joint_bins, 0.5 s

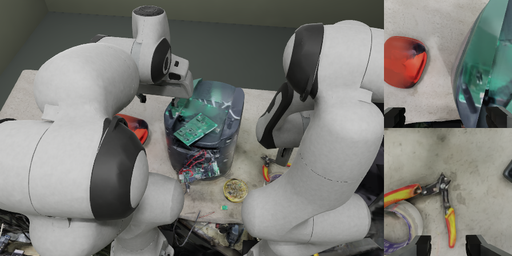R joints 5 5 -13 -162 -14 166 -19, 356 -238 87, -2 -7 -100, 93 -36 1, 34. L joints -1 -37 0 -159 0 121 46, 329 181 303, -1 0 -100, -4 -100 0, 78. Camera -315 5 971, 64 8 -77, 12 -99 0

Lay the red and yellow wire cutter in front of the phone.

125 143 130 132 127 140 110 115 128 128 128 128 128 128 128 255
